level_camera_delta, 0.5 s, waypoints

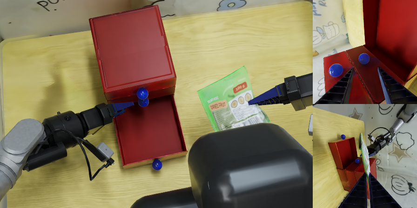R 223 963 266, -89 41 -21, -42 -91 1, 7. L -80 1126 298, 80 47 38, -46 88 -11, 52. Camera 1266, 0 96 27, 100 0 0

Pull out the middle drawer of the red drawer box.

R500500500500500500493 L546524521500502498501
